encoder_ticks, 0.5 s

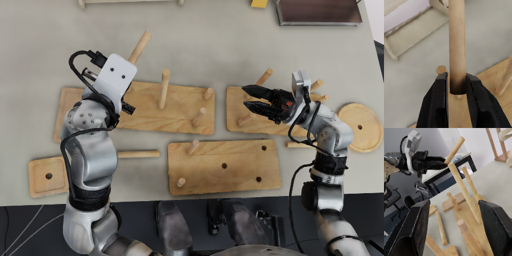R joints -54 -15 -8 16 32 57 61, 356 4 205, 21 98 6, 86 -16 -49, 46. L joints -47 64 4 1 -21 62 -46, 391 257 210, 82 -27 -50, -43 -87 -23, 14. Camera 146 204 704, 26 -15 -95, 0 -99 16
1433,1874,1952,2230,2410,2692,2747,46,1512,2777,2098,2059,1808,2750,1519,14

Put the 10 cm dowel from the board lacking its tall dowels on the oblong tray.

1433,1874,1952,2230,2410,2692,2747,46,1565,2816,2099,2141,1837,2733,1516,0
